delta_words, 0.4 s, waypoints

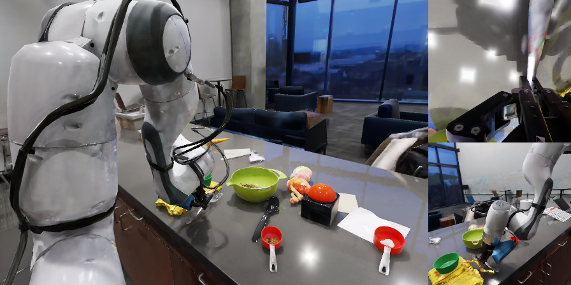R -70 506 757, 23 91 33, -81 -1 59, 8. Camera 537, -2 32 95, 100 6 0

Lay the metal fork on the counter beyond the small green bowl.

R right 8 down 10 away 17 tipaway 1 tipright 1 close 8
